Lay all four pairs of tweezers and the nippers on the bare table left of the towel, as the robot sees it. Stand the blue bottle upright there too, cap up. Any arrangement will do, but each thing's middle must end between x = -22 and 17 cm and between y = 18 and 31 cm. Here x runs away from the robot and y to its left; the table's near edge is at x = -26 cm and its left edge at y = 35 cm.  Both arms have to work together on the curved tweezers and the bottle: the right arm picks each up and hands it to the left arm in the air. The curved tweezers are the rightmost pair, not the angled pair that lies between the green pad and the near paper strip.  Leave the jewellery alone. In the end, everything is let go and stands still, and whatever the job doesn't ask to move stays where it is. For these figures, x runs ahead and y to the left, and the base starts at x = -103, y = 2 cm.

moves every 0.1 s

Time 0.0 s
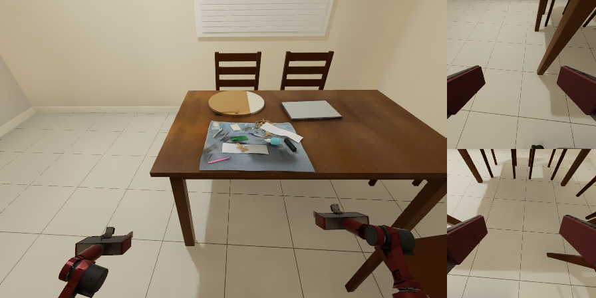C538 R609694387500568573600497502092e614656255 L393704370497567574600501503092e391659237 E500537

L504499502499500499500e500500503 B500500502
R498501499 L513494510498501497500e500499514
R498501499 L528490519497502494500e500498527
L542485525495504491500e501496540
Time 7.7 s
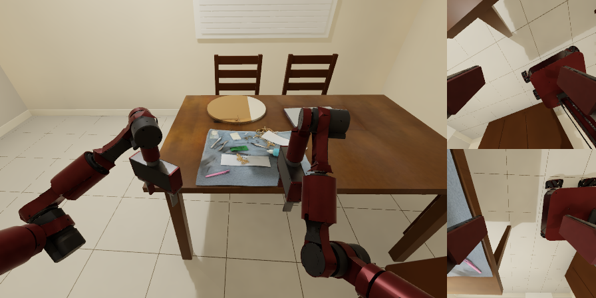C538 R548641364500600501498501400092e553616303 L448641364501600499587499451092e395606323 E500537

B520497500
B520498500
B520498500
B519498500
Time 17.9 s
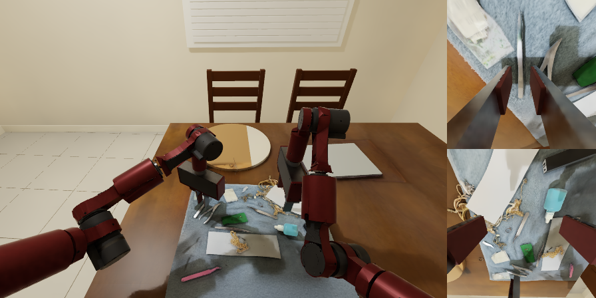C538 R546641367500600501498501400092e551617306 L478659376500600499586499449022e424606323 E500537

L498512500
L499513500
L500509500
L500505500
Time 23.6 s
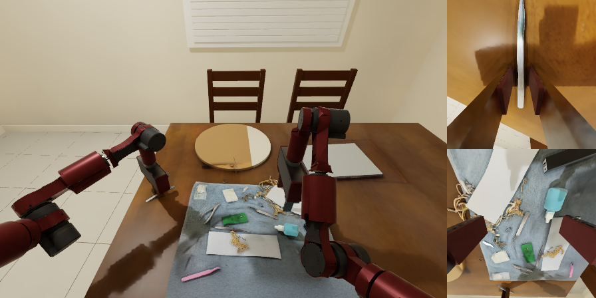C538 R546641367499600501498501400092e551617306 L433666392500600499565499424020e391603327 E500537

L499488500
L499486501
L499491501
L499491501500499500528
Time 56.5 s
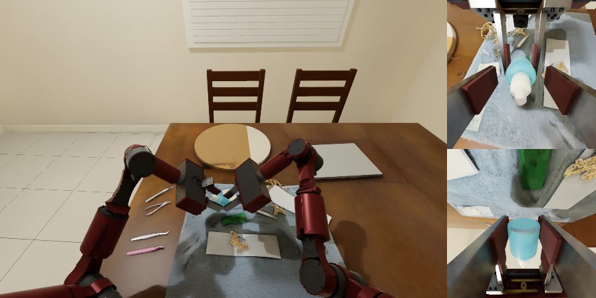C538 R497646364430571490514500401034e550623299 L494640364569572510514500401058e420636300 E500537

L503503501
L503503500
L503503500
L502501500500500501460
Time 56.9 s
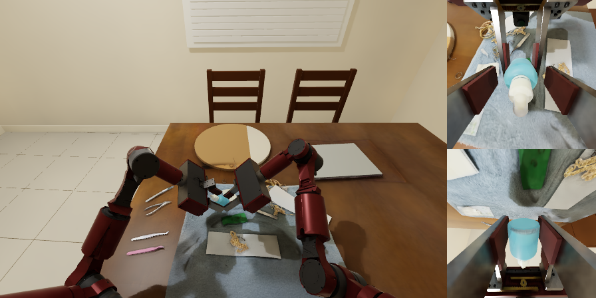C538 R497646364430571490514500401034e550623299 L495641364569572510514500401047e420636300 E500537

L500500500500500501460
L500500500500500500466
L500500500500500500467
L500500500500500500467
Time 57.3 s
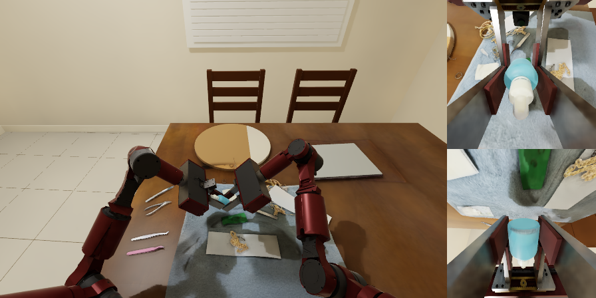C538 R497646364430571490514500401034e550623299 L495641364568572510514501401034e420636300 E500537

hold
R499499500500500500522
R500500501500500500522
R500500500500500500514
hold
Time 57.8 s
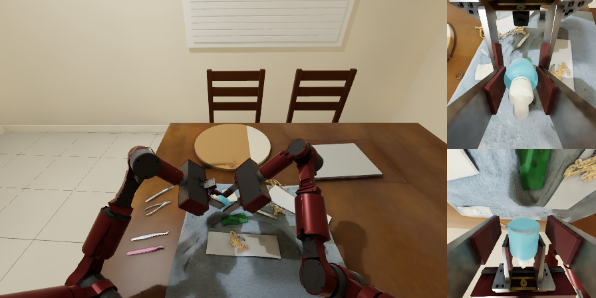C538 R497646364430571490514500401056e550623299 L495641364568572510514501401034e420636300 E500537

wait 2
R505497501 L496496500
R509493502 L492491500
R508493502 L492492500
R504497501 L496496500
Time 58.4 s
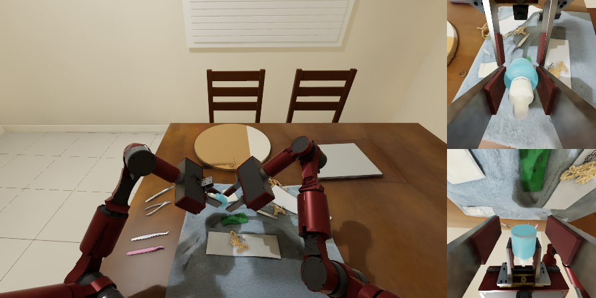C538 R500644365430571490514500401056e551623300 L493639364568572510514501401034e420636301 E500537

hold
hold
hold
L495502496499500502490e495500501
L483507483497500507490e484502503
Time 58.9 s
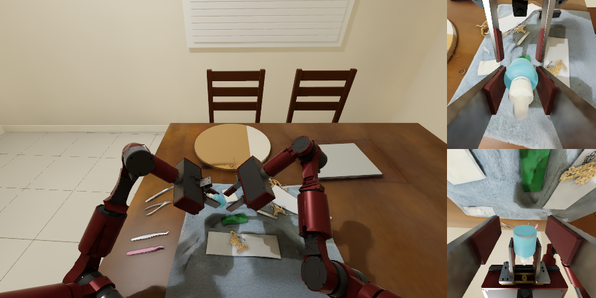C538 R500644365430571490514500401056e551623300 L491640362566574509514499401034e417636301 E500537

L466514467495500515490e470502505
L450521454494500522490e458501507
L436525446494500526490e451500506
L424526443494499529490e448498505
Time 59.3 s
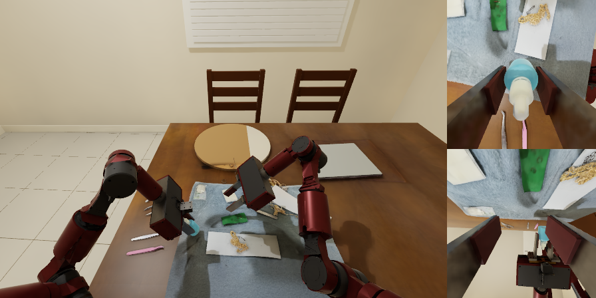C538 R500644365430571490514500401056e551623300 L468649341538592501517494402034e400636303 E500537

L419523446495498529490e449495504
L424517455497497526490e456494501
L436511465499498521490e464494500
L460505480500499513490e478496500
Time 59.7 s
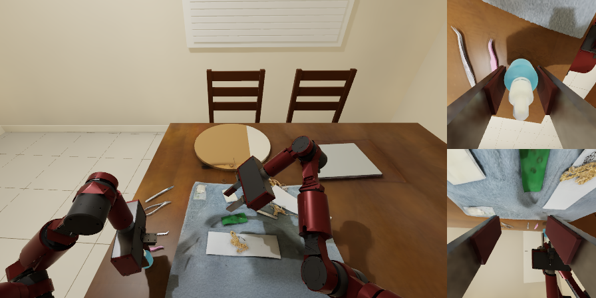C538 R500644365430571490514500401056e551623300 L440655323505600498522497403034e384634304 E500537

L484502493500500505490e492498500
L497500499
hold
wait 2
L500506500
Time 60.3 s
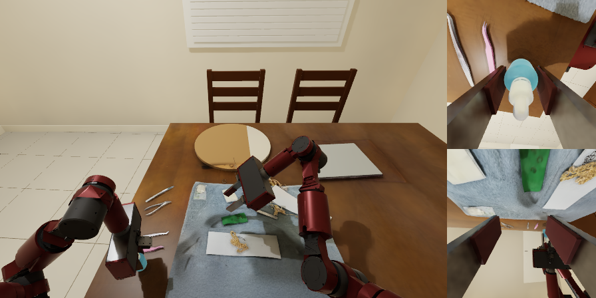C538 R500644365430571490514500401056e551623300 L437655322502600498522498403034e382634303 E500537

L501512500
L500510500
L500505500e509511490
L500503500e513512490
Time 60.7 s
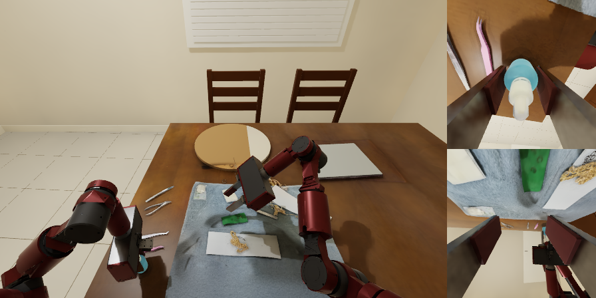C538 R500644365430571490514500401056e551623300 L438659322502600498522498402034e382636301 E500537

L501503499
L500502500
L500502500
L500502500e508507493
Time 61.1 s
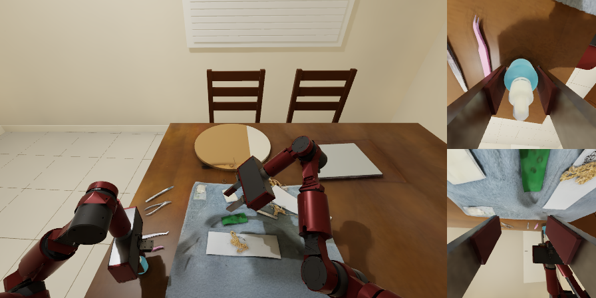C538 R500644365430571490514500401056e551623300 L437660322502600498522498402034e384638299 E500537

L500501500500500500527e508506494
L501501499500500500527
L500500500500500500517
hold
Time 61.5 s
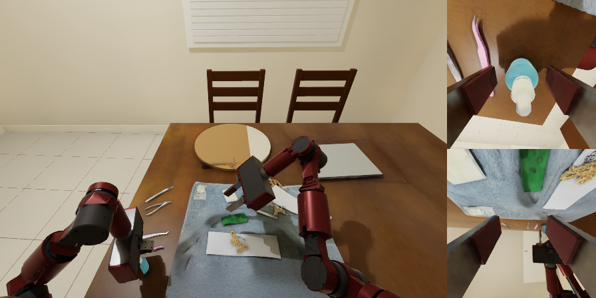C538 R500644365430571490514500401056e551623300 L438660322502600498522498402061e386639298 E500537

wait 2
L500494500
L501488500
L501486500
L500486500
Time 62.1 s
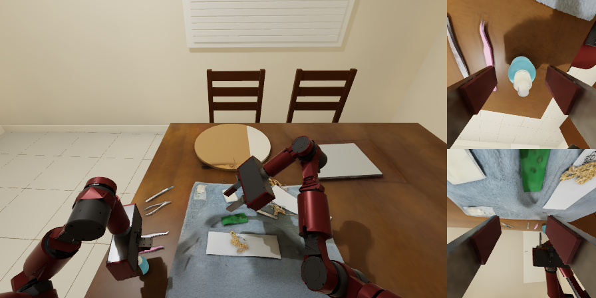C538 R500644365430571490514500401056e551623300 L437656322502600498522498402061e388638300 E500537

L500485501
L501489501
L501489500
L500487500
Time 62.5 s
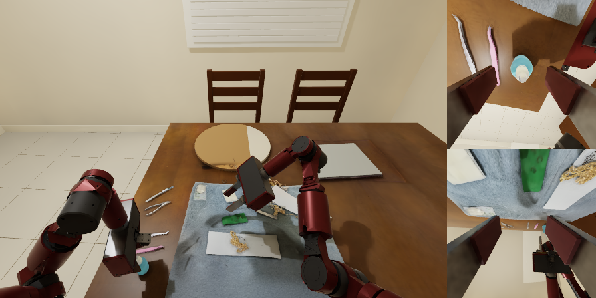C538 R500644365430571490514500401056e551623300 L438650322502600498522498402061e390636303 E500537

L501486500e498488513
L501485500e495485515
L499486501
L500489501
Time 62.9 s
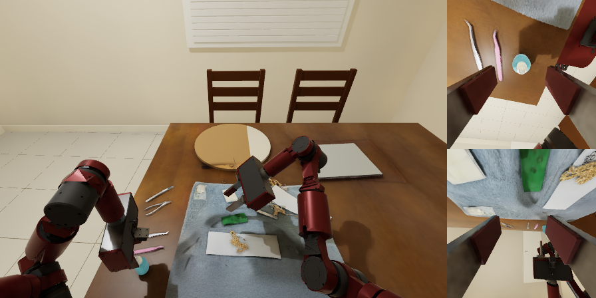C538 R500644365430571490514500401056e551623300 L438645322502600498522498402061e390632307 E500537

L501495501
Le494495504
Le493496503
hold
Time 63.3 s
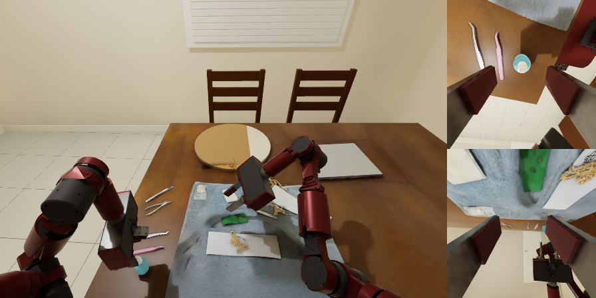C538 R500644365430571490514500401056e551623300 L438644323502600498522498402061e390630309 E500537

hold
hold
R504503499499501497500e500501499
R514513499496505488500e502501501
R527522499493511478500e504501502
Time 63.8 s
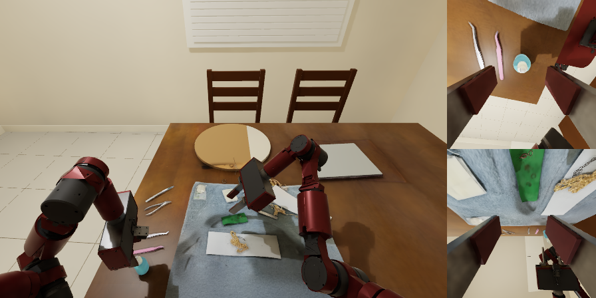C538 R504648365439579491507494400056e552623301 L438644323502600498522498402061e390630309 E500537

R541525501493516470500e506501504
R552523503494520466500e507501505
R556516504496523466500e507500505
R554508505499523469500e507501505
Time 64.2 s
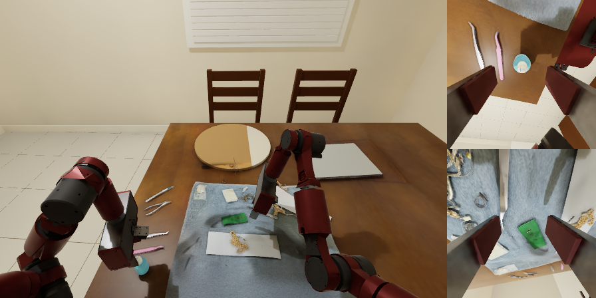C538 R526657366481598497472491405056e554623303 L438644323502600498522498402061e390630309 E500537

R545501504502519476500e506501504
R527498503502512486500e503501502
R510499501501504494500e501499502
hold
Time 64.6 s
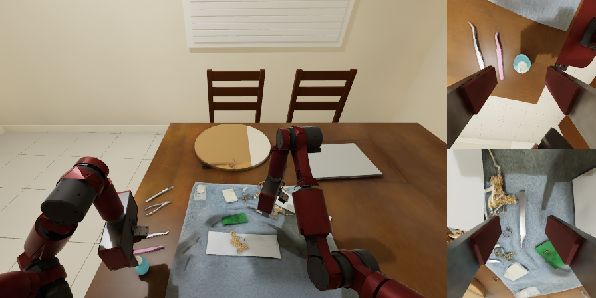C538 R536656367499600501457500410056e555624304 L438644323502600498522498402061e390630309 E500537

hold
hold
hold
R501505499500499500468
R503511498500499500468
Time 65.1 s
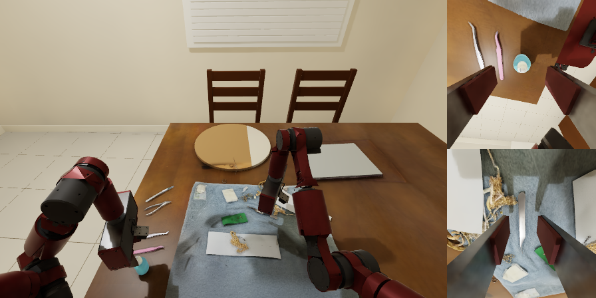C538 R536658367500600500458500409030e556624303 L438644323502600498522498402061e390630309 E500537

R503514498499498500490
R502512498
R501511499
R500513499
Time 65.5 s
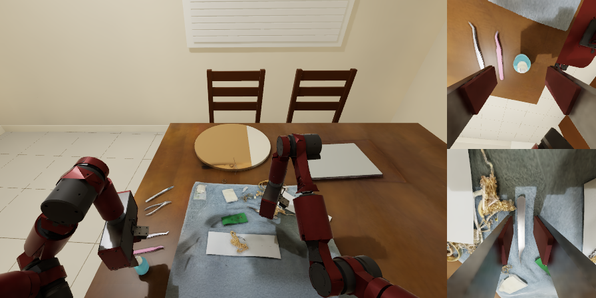C538 R537663366500600500459499409025e557627301 L438644323502600498522498402061e390630309 E500537

R500509499
R500505499
R500503500
R500504500
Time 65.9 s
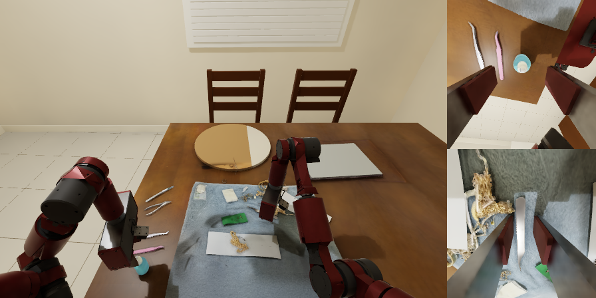C538 R537664366500600500459499409024e557628301 L438644323502600498522498402061e390630309 E500537

R500504500
R500502500500500500476
R501503499500500500476
R500500499500500500491
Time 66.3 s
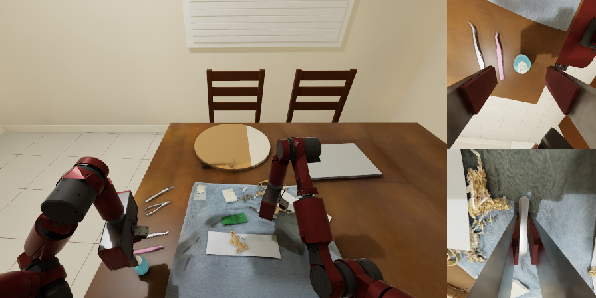C538 R537665367499600501459501409009e557628301 L438644323502600498522498402061e390630309 E500537

R500500498500500500491
R500499499500500500491
R500494498
R500488499
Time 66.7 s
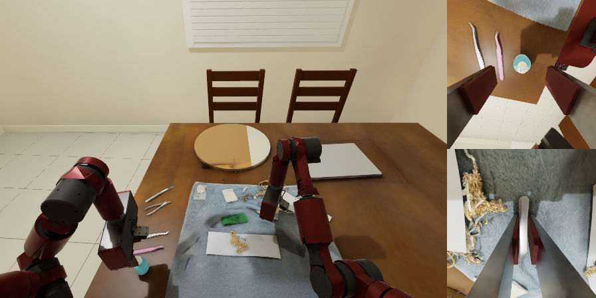C538 R537664366499600500459500409009e557628301 L438644323502600498522498402061e390630309 E500537

R499486500
R499485501
R500486501
R499486500
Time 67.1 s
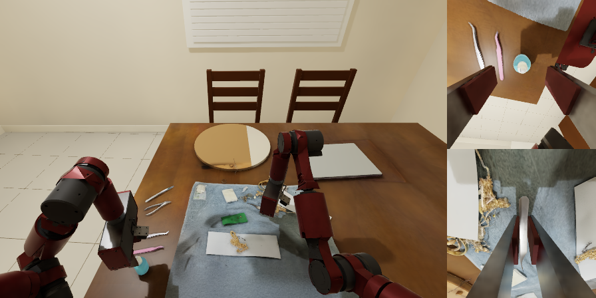C538 R537658366500600500459500409009e556625303 L438644323502600498522498402061e390630309 E500537

R499486500
R500492501
R500498501
hold
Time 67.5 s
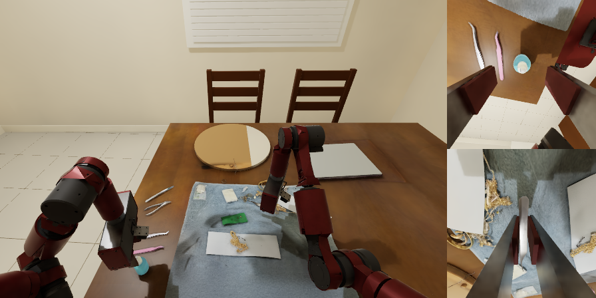C538 R537655366500600500459500409009e556624304 L438644323502600498522498402061e390630309 E500537

hold
L505501501500500498500e501501499
L521503505499501494500e506502499
L540504511498502488500e512503498
L557503518498503483500e517505497
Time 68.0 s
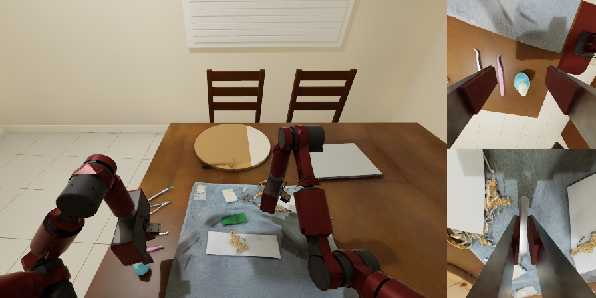C538 R537655366500600500459500409009e556624304 L450645326515599496519493402061e393631308 E500537

L566501526500503480500e520505496
L569499532502502478500e522506495
L569497538504501477500e523506494
L564495542505501478500e523505494
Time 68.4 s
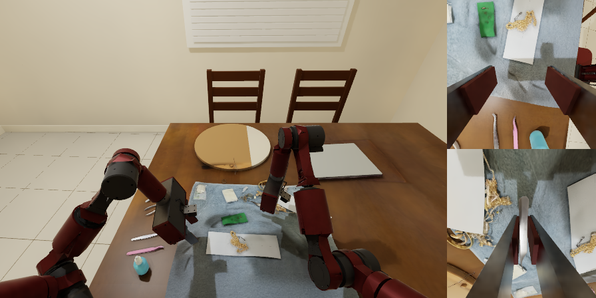C538 R537655366500600500459500409009e556624304 L479644341546589499513492401061e402633306 E500537

L554494541506500482500e522504495
L543494536507499485500e519503495
L531496528506499489500e513503495
L517498518504499494500e508501497
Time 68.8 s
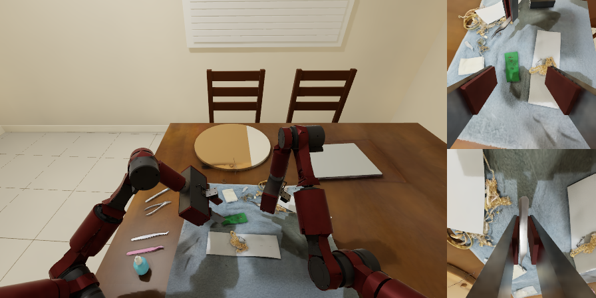C538 R537655366500600500459500409009e556624304 L496643356563578507513499401061e409635305 E500537

L506499507e504500499
hold
hold
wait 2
R481495498500489500491e496496501
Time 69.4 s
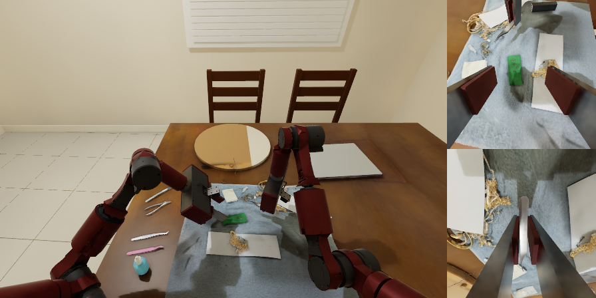C538 R535655366500600500462500407009e555623304 L497642357563577508513500401061e410635304 E500537

R443487491501467501491e486486504
R420483481501453500491e479480505
R438487481500463499491e482483504
R476494492500486500491e492492502
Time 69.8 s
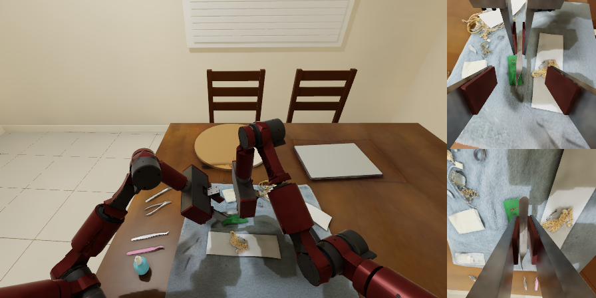C538 R510649359500600500513500401009e549617305 L497642357563577508513500401061e410635304 E500537

R495498499
R500500500
hold
hold
L504503500499500500467
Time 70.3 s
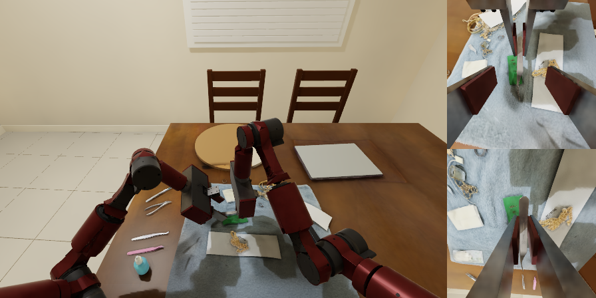C538 R510649359500600500514500401009e549617306 L497643357563577508513499401049e410635304 E500537

L507506501499500500467
L507506501500500499490
L505504501
L504504500
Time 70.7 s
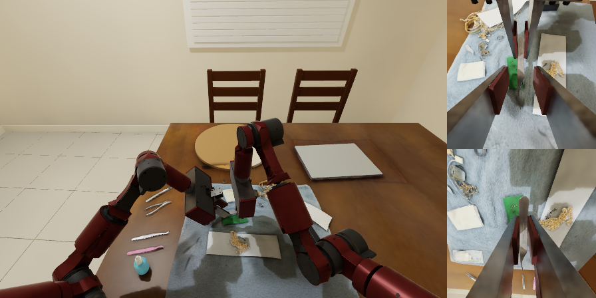C538 R510649359500600500514500401009e549617305 L499645357564576508513499401030e411635303 E500537

L505505500
L505505501
Re494499496 L504504501
Re493499495 L503504500
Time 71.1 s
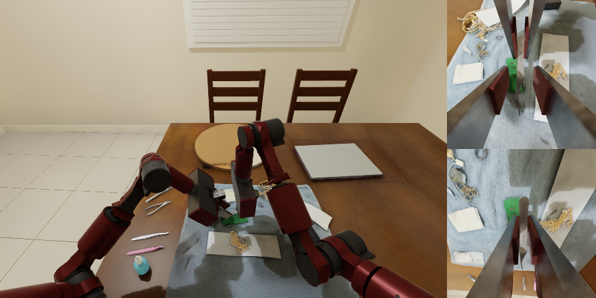C538 R511649359500600500513500401009e548617305 L501647358564576508514499401029e412636303 E500537

L503504500
L502503500
L502502500
L501501500500500500471
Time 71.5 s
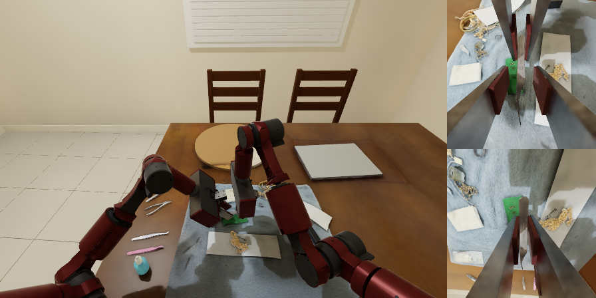C538 R510649359500600500514500401009e548617305 L502648358564576508514499401019e413636303 E500537

L501500500500500500471
L500500500500500500493
L500500500500500500493
L500500500500500500493
R500500500500500500521
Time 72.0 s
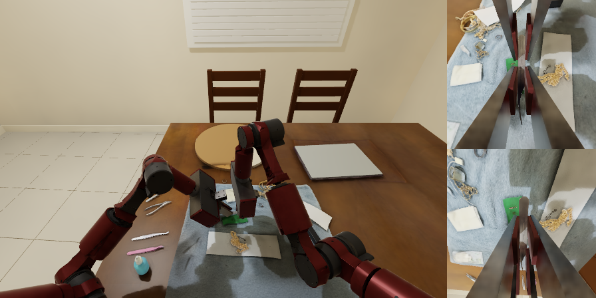C538 R511649359500600500514500401015e547617304 L502648358564576508513499401008e413636302 E500537

R500500500500500500521
R500500500500500500508
hold
hold
hold
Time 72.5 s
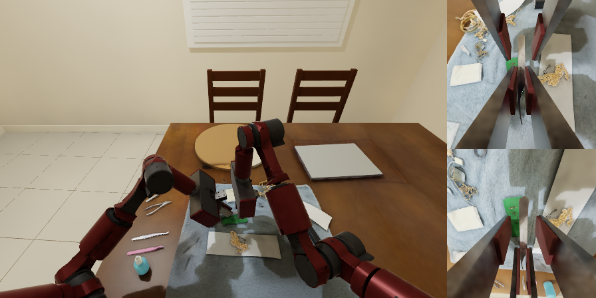C538 R510649359500600500514500401029e547617304 L502648358564576508513499401008e413636303 E500537

R500495500500500500526 L496495500
R500489499500500500526 L492491500
R500490500500500500506 L492492500
R500495500 L497496500
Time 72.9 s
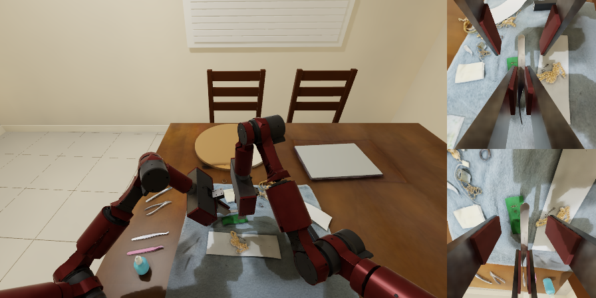C538 R510646359499600500514500401056e547616305 L500646358564576508513499401008e412636303 E500537

L499499500
hold
hold
L495503501500499500493e496501500
L481509505499498500493e481504498
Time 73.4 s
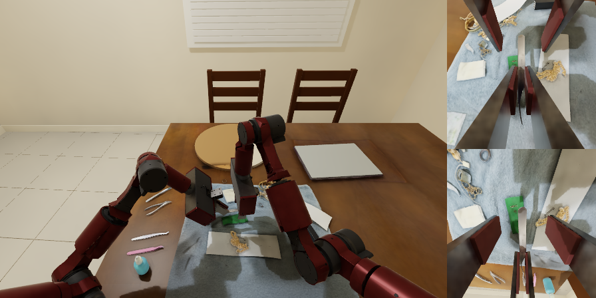C538 R510646359499600500514500401056e547616305 L498647358564576508514499401008e408636303 E500537

L462517508499496500493e461507496
L445522509499495500493e443508491
L432525508499494500493e431506486
L424522506500493500493e424502482
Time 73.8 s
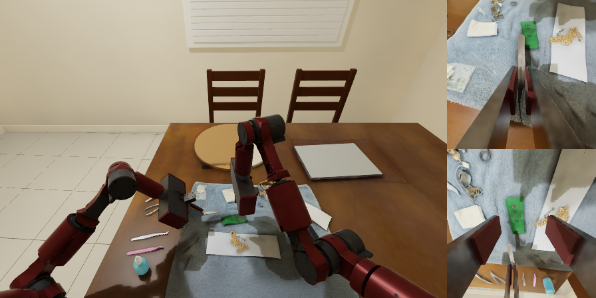C538 R510646359499600500514500401056e547616305 L474655361564576513522497403008e385638298 E500537

L421518502500493500493e422495478
L426512499500494501493e427489478
L432506496501495502493e433483478
L443501495501496502493e444481480
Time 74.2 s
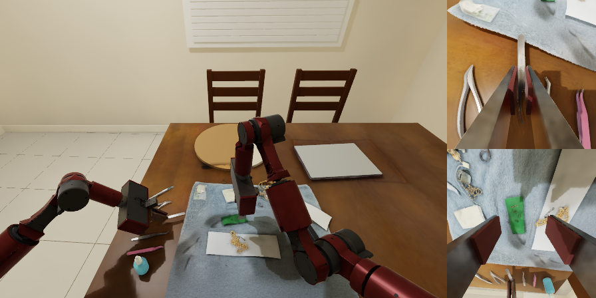C538 R510646359499600500514500401056e547616305 L444659360562576519530499405008e357634289 E500537

L457500495e458483484
L474499496e475489490
L490499498e491496495
L498500500
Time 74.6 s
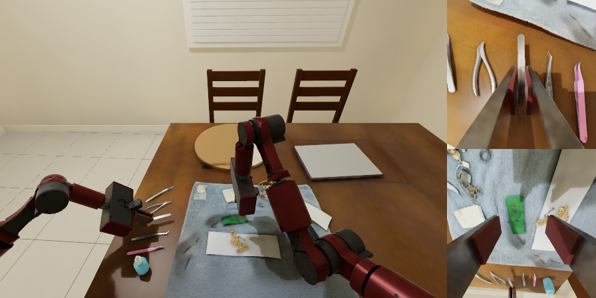C538 R510646359499600500514500401056e547616305 L435659359561577519532499405008e347630285 E500537

hold
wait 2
L500506500
L500512501
L500510500
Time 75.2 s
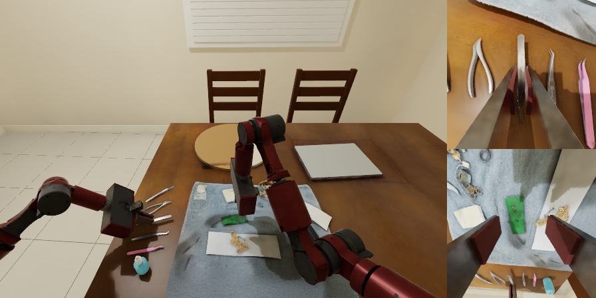C538 R510646359499600500514500401056e547616305 L435661359561577519531499405008e347631285 E500537

L500505500
L500504500
L501504499
L501504499
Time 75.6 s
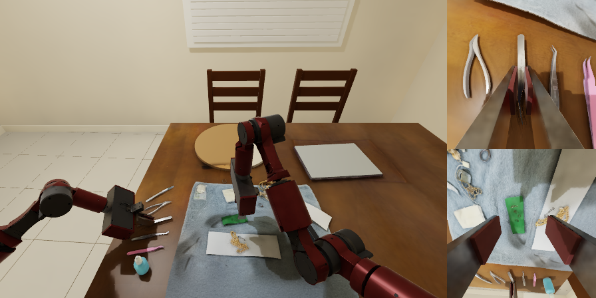C538 R510646359499600500514500401056e547616305 L435663359561577519532499405008e347631284 E500537

L500502500500499500514
L500500500500499500514
L500500500500500500505
hold
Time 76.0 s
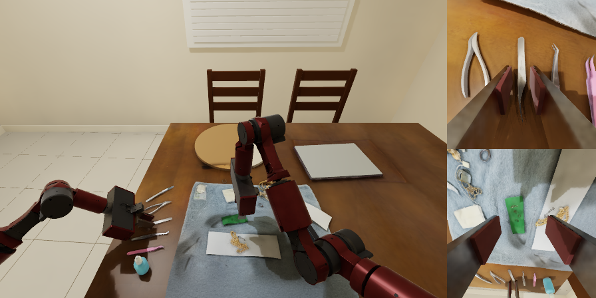C538 R510646359499600500514500401056e547616305 L435664359561577520532499405022e347632284 E500537

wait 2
L499494500
L499488501
L499486501
L499486500500500500535
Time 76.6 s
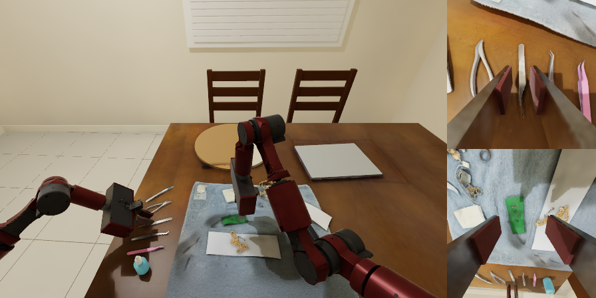C538 R510646359499600500514500401056e547616305 L435659359561577520532499405033e347630285 E500537

L499485500500500500535
L500485501500500500512
L500486500
L500489500
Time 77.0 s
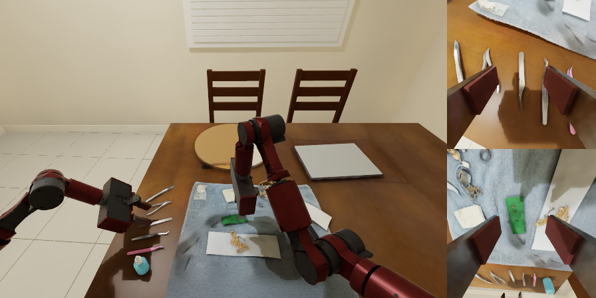C538 R510646359499600500514500401056e547616305 L435654359561577520532499405057e346628287 E500537

L500495500
hold
hold
hold
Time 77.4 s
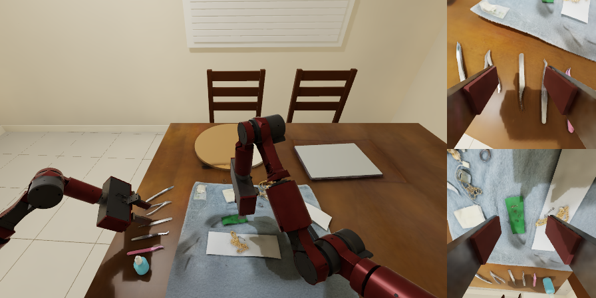C538 R510646359499600500514500401056e547616305 L435653359561577520532499405057e346628288 E500537

hold
hold
hold
hold
